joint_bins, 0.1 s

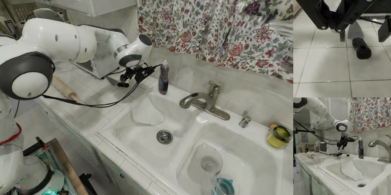R joints -18 20 22 -102 24 117 -104, 628 120 110, -5 46 -88, 100 10 0, 60. Camera 187 -490 687, 51 50 -70, 70 -72 0

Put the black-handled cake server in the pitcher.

129 130 128 130 127 127 128 172
